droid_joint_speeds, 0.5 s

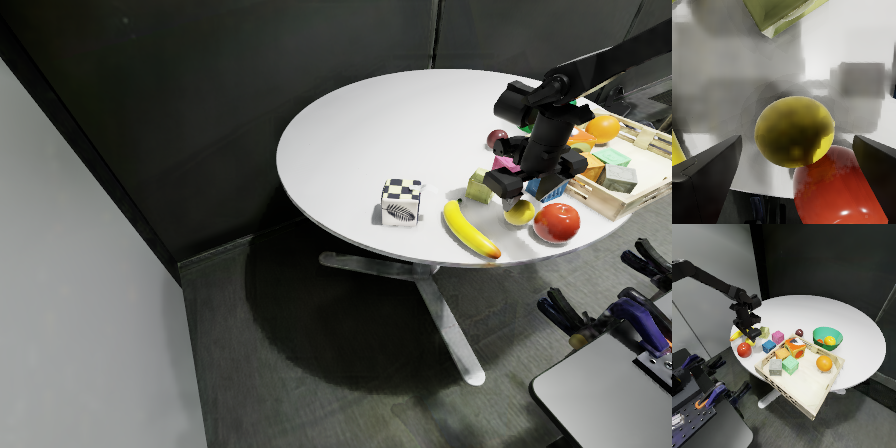R joints 5 118 76 -48 0 10, 362 32 58, 0 0 -100, -8 -100 0, 74. Camera 42 543 527, 68 -22 -70, -41 -91 -10

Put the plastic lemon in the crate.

[0.00, 0.07, -0.09, 0.16, 0.00, 0.00, 0.61]
